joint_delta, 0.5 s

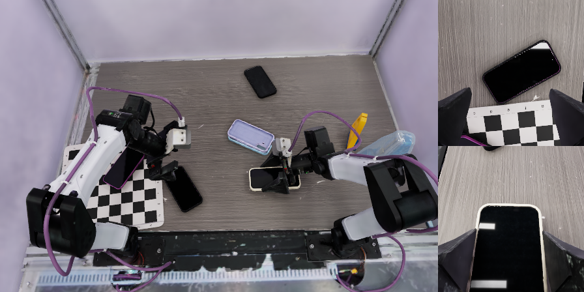R joints 15 82 26 2 -67 -47, 199 -98 60, -2 95 -31, 100 0 -8, 75. L joints -15 75 62 -63 40 70, 215 163 144, 0 -66 -75, -100 -1 1, 89. Camera -202 12 948, 50 3 -86, -2 -100 -4

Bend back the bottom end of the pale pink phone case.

R649530513823579774485 L500500500500500500501
